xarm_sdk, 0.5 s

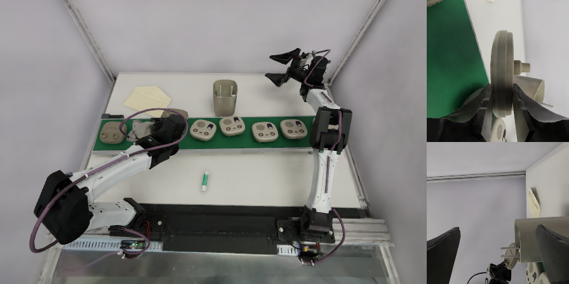R 637 -193 196, 61 79 -2, -4 0 -100, 88. L 346 199 170, 83 35 -44, 51 -13 85, 23. Camera -124 11 844, 50 3 -87, 5 -100 -1
right.set_servo_cartesian([637.2, -192.8, 195.8, -91.2, 1.6, -37.7])
right.set_gripper_position(850)
left.set_servo_cartesian([346.4, 198.9, 169.6, 117.6, -16.8, 104.2])
left.set_gripper_position(226)

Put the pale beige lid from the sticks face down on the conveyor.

right.set_servo_cartesian([637.2, -192.8, 195.7, -91.2, 1.7, -37.8])
left.set_servo_cartesian([342.8, 210.6, 157.5, 118.2, -19.6, 106.2])
left.set_gripper_position(112)
